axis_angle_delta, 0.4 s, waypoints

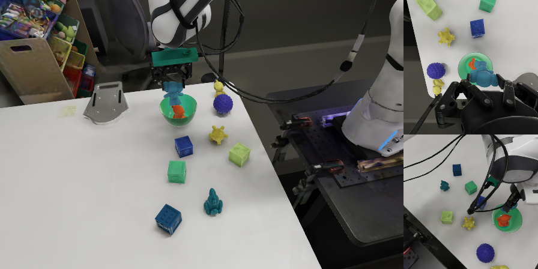R 560 -326 189, 0 2 -100, 100 -2 0, 71. Camera 611 400 726, -14 -66 -74, -98 21 0

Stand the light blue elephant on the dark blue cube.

position: 2.7 16.2 1.2; rotation: -0.21 -0.21 0.96 27.1; gripper: 3.2
